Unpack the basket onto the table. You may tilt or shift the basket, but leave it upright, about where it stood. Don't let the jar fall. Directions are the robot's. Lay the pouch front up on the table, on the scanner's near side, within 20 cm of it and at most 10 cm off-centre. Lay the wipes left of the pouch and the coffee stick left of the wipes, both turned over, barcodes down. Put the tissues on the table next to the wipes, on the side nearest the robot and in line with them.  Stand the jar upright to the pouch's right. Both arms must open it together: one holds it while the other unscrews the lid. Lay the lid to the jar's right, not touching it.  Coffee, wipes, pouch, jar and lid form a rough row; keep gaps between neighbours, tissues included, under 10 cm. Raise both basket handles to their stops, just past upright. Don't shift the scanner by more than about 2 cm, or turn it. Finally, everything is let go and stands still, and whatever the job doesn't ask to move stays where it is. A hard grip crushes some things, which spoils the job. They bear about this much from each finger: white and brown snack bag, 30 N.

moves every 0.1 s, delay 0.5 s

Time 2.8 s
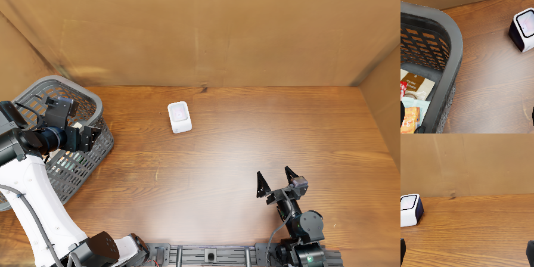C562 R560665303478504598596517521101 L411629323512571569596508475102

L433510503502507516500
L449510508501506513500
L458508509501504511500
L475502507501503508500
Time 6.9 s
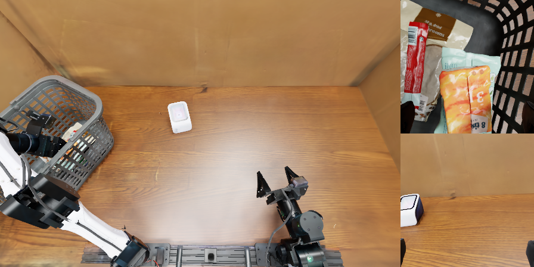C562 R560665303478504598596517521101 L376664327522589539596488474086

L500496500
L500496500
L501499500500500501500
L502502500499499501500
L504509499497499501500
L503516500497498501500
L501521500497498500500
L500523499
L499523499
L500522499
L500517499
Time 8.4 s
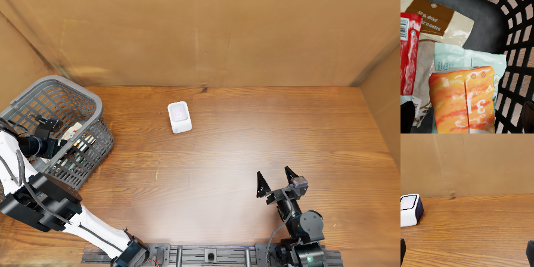C562 R560665303478504598596517521101 L378671327520591537596489475085

L501505498
L502505498
L502505498
L501504498
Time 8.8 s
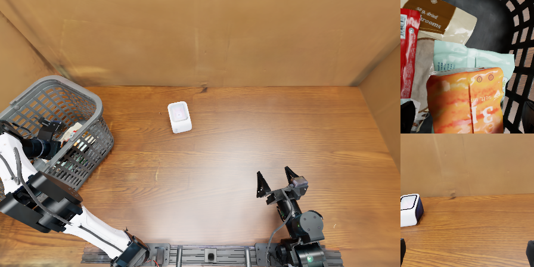C562 R560665303478504598596517521101 L378674327520591538596489475085

L501504499
L500503499
L501503499
hold
hold
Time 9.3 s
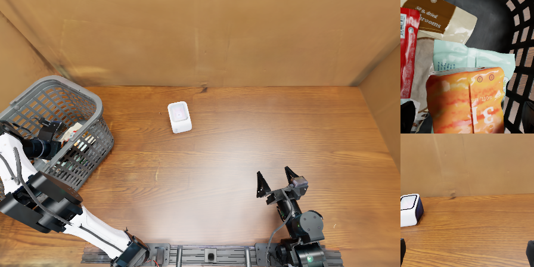C562 R560665303478504598596517521101 L378675327520591537596489476085

hold
hold
L500500501500500500495
L500500500500500500495
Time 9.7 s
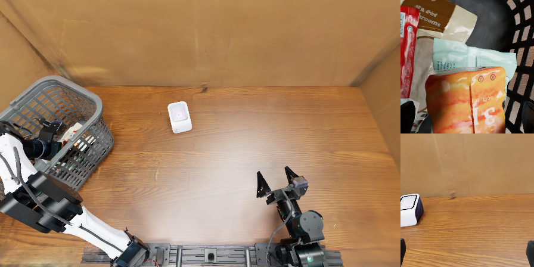C562 R560665303478504598596517521101 L378675327520591537596489476085

L499499501500500501493
L499499501500500501493
L499499501501500501493
L499499501501500500493
L500498500500500500493
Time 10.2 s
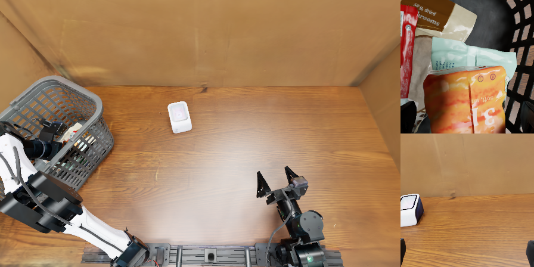C562 R560665303478504598596517521101 L378676326520591537596488476083

L499498501501500500493
L498497502501500501493
L499498501501500501493
L499498501501500500493
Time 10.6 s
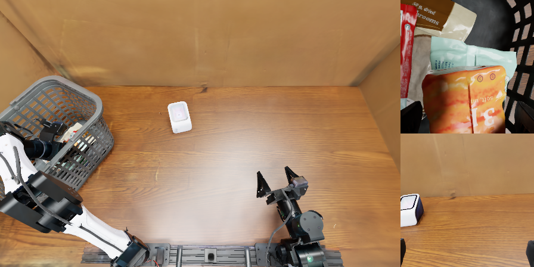C562 R560665303478504598596517521101 L378676326520591536596488476074

L499498501501500500493
L499498501501500500493
L499498501501500500493
L499498501501500500493
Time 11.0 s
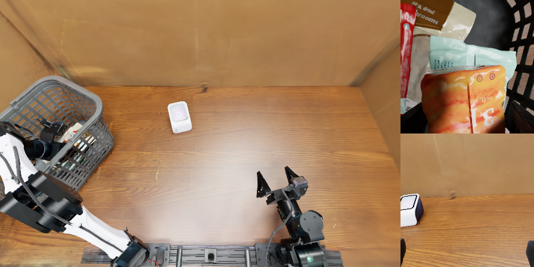C562 R560665303478504598596517521101 L378676326520591536596488476062

L499498501501500500493
L499498501501500500493
L499498501501500501495
L499498501501500500495
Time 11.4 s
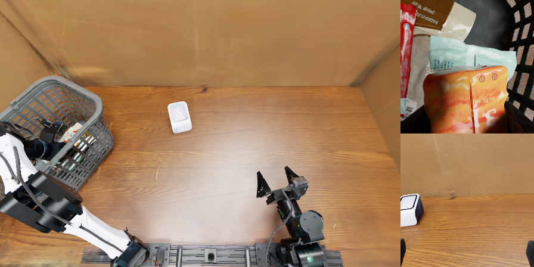C562 R560665303478504598596517521101 L378676326520591536596488476053

L500489500500500500506
L500480500
L497458504504499502500
L495443507507497504500
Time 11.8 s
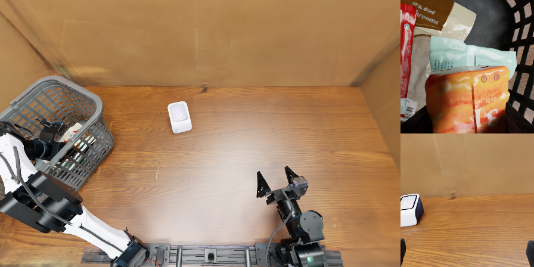C562 R560665303478504598596517521101 L378676326520591536596488476050

L495432512513494506500
L497433514516491507500
L513438506515490504500
L529435496514489504500
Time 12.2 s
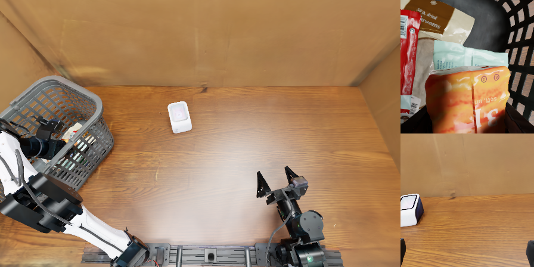C562 R560665303478504598596517521101 L378669326519591537596490476050

L552446483509491502500
L568464474504494499500
L573497468496496495500
L567521468491496494500
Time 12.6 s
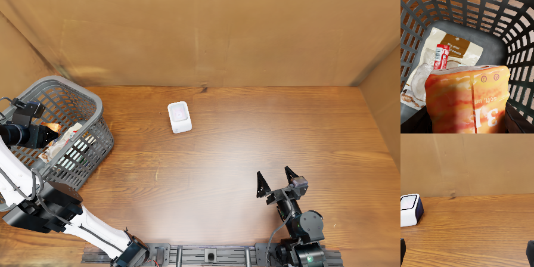C562 R560665303478504598596517521101 L377648329509586550598502479050

L561542468488496493500
L556551468487495493500
L551560469487495494500
L547566471488495495500
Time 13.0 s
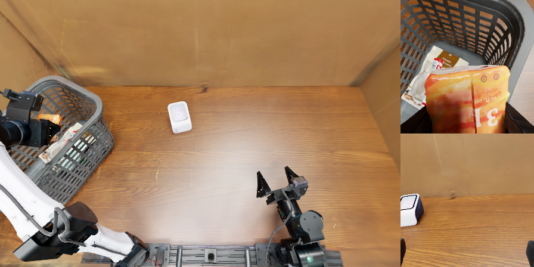C562 R560665303478504598596517521101 L395626322501578562599509487050

L541574474488494495500
L537578475488494496500
L532582477488493496500
L529584478488493496500
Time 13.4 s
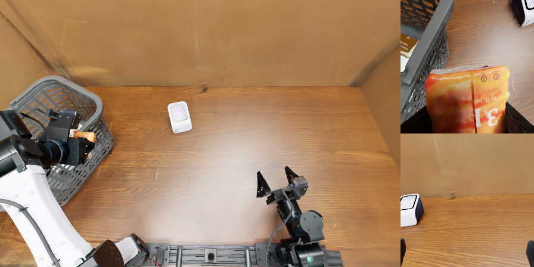C562 R560665303478504598596517521101 L419635311507583556599501485050

L526587479488493497500
L524588480489493498500
L519582481490493498500
L514575482490493499500
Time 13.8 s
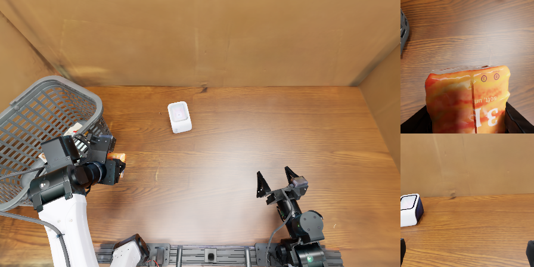C562 R560665303478504598596517521101 L436656303512586550599496485050

L506563486492493500500
L501556487492494501500
L497546488492495502500
L497540488492497502500
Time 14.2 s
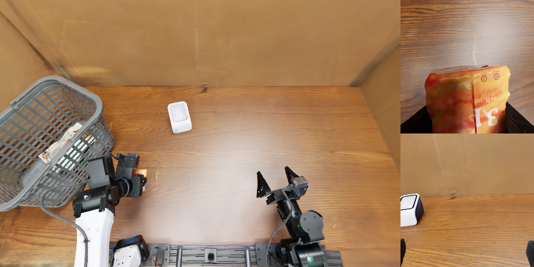C562 R560665303478504598596517521101 L446681299515588545599490486050

L497531489494498502500
L497526488494499502500
L497521488494499502500
L497517489494499502500
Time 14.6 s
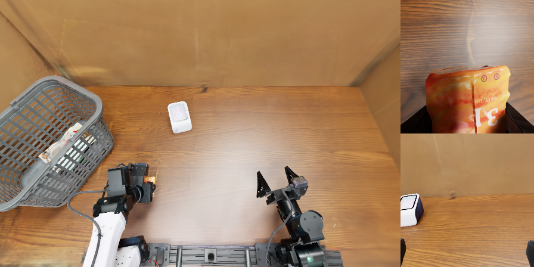C562 R560665303478504598596517521101 L450698297515588544599488490050

L497515490495499502500
L497515490495499503500
L497515490495499503500
L497515490495498503500
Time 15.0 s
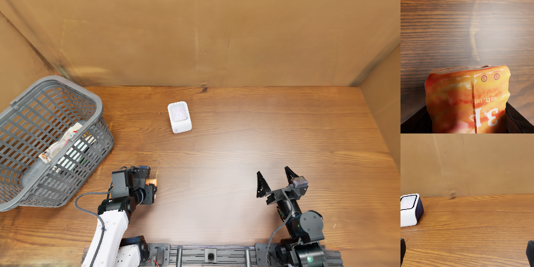C562 R560665303478504598596517521101 L450704297515589543599488491050

L497512491495499502500
L498507495497499501500
L499503498
hold
hold
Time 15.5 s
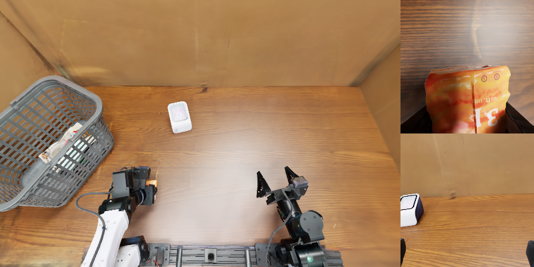C562 R560665303478504598596517521101 L450705296514590542599488491050

hold
hold
L500500500500500500535
L500500500500500500535
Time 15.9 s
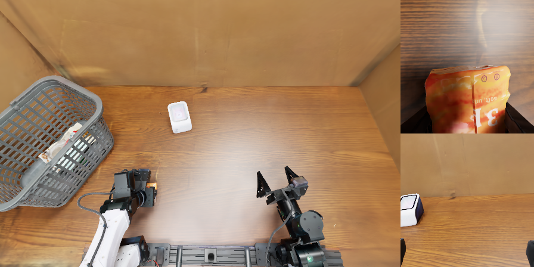C562 R560665303478504598596517521101 L449708294513591539599489492050

L500500500500500500519
hold
hold
hold
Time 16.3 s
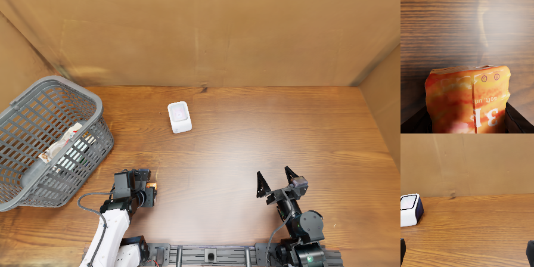C562 R560665303478504598596517521101 L449708294513591539599489493058

L500491500
L500482500
L496455504502500501513
L491428515506500502513
L482412525510500503506
L474411526510500503500
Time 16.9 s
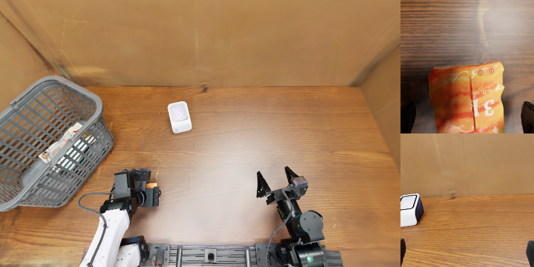C562 R560665303478504598596517521101 L449708294513591539599489493084

L470415524510501504500
L469418524509503504500
L468420524508504504500
L465421524508505504500
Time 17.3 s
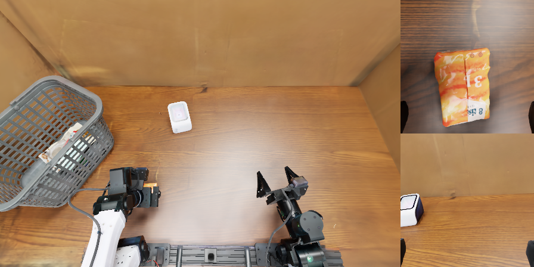C562 R560665303478504598596517521101 L448696292513593534599489494096

L462424525509506504500
L459426526509506504500
L455432529509507504500
L451437531510507504500
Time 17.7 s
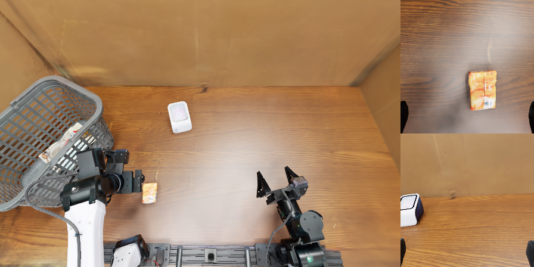C562 R560665303478504598596517521101 L438669299507591540600493498096

L445451534510508504500
L440461536511508505500
L437482538510510504500
L437497538508511503500
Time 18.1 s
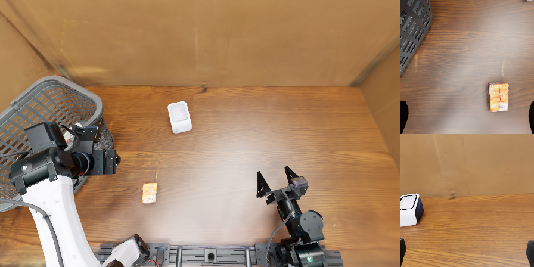C562 R560665303478504598596517521101 L426648306504590544600496499096

L443520534505514501500
L447535531504516500500
L462550521500519498500
L473559514497522497500
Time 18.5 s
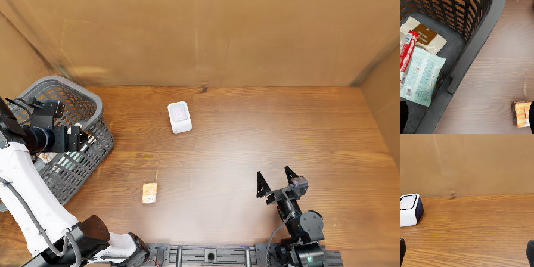C562 R560665303478504598596517521101 L402631319500586552600501497096

L491559504494523497500
L502557497492523496500
L510544491492520496500
L511538490492517497500
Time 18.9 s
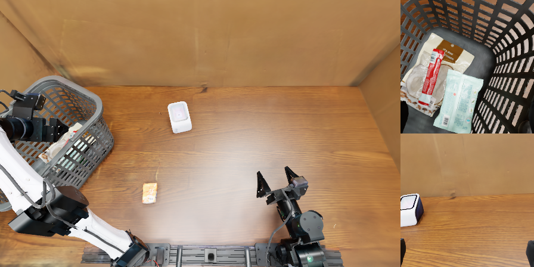C562 R560665303478504598596517521101 L382642331506585552599500488096

L508524492495512498500
L505512495498508499500
L503505498500505499500
L503503499500503499500
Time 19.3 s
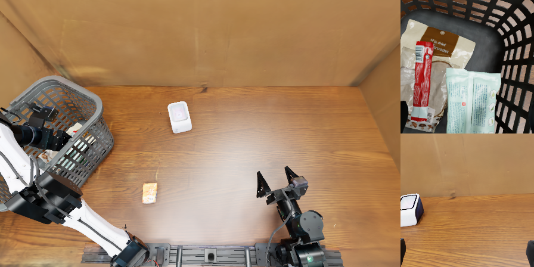C562 R560665303478504598596517521101 L378662332520589540595493469096

L503502499
L503502499
L503501499
L502501500
